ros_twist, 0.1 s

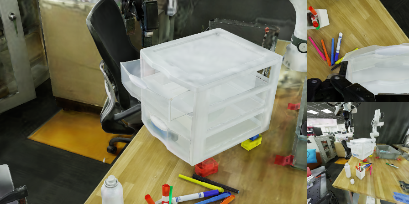R 524 103 420, -5 -5 -100, 2 100 -5, 83. Camera 188 -630 760, 39 75 -53, 89 -46 0

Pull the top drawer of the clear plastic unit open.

twist: {linear: {x: 0.053, y: 0.042, z: -0.006}, angular: {x: 0.05, y: -0.09, z: 0.07}}
gripper: {position: 0.083}
